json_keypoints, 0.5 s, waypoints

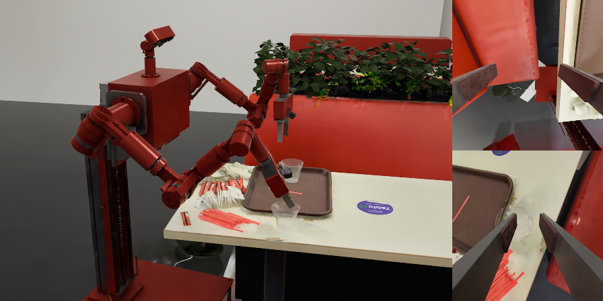R 579 -227 118, 35 40 -85, 49 -85 -20, 32. L 400 408 107, 3 -2 -100, 0 -100 2, 94. Camera 902 -1677 818, -32 88 -34, 94 34 0
{"right": {"points": [536.7, -275.4, 219.7, 565.6, -205.2, 123.1, 591.6, -249.6, 112.9]}, "left": {"points": [396.7, 411.1, 227.3, 399.7, 351.5, 108.6, 400.1, 465.3, 106.1]}}

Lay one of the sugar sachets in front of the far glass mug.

{"right": {"points": [536.7, -275.6, 219.7, 565.9, -205.8, 123.1, 591.3, -249.3, 113.0]}, "left": {"points": [415.4, 256.2, 212.2, 422.4, 181.1, 102.8, 398.0, 290.9, 85.2]}}
